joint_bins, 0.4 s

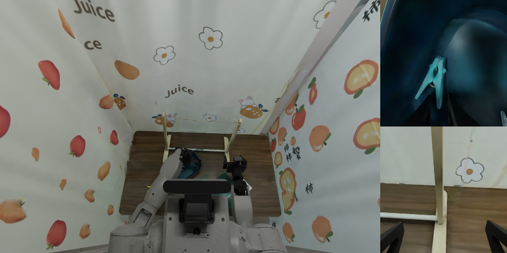R joints 31 -4 -2 126 -3 -26 1, 450 -234 159, 94 2 -34, 3 -100 1, 89. L joints 5 13 -27 -99 -69 2 83, 484 40 19, 16 -23 -96, -88 40 -24, 18. Camera 45 13 1304, 47 2 -88, 2 -100 -1

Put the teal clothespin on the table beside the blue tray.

128 128 128 128 128 128 128 251 129 128 128 129 130 127 130 0
